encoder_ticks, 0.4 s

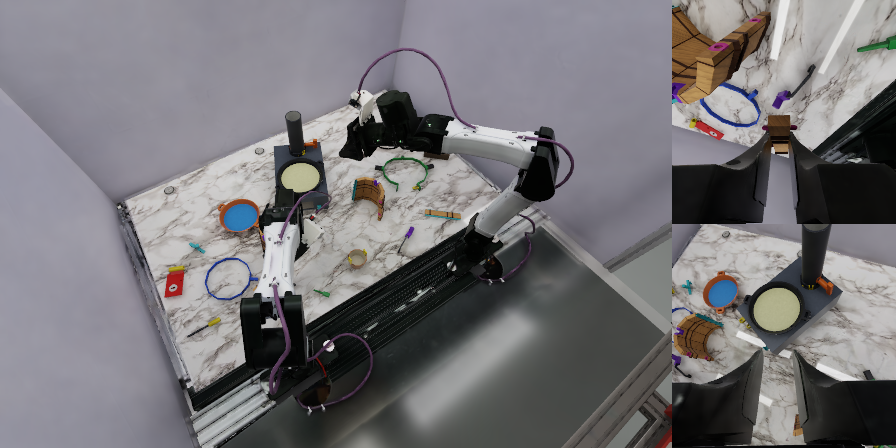R joints 31 80 72 -17 2 7, 372 -75 266, 79 45 -42, 44 -89 -11, 34. L joints -30 78 60 -64 -6 44, 221 236 116, 18 3 -98, -94 -28 -18, 18. Camera -183 311 940, 45 -29 -85, -54 -84 0
2406,2963,2871,1858,2076,2132,34,1712,2932,2733,1315,1975,2554,18

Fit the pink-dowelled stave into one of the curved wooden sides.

2432,2907,2758,2045,2012,2234,34,1697,2975,2917,1256,2028,2407,5
